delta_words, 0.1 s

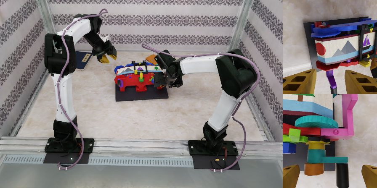R 126 718 842, -2 80 60, 100 -4 9, 78. L -151 636 924, 47 87 12, 88 -47 -2, 33. Camera 820, 0 69 73, 100 0 0

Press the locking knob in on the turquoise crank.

R left 1 down 6 away 4 tipaway 0 open 1 L right 0 open 1
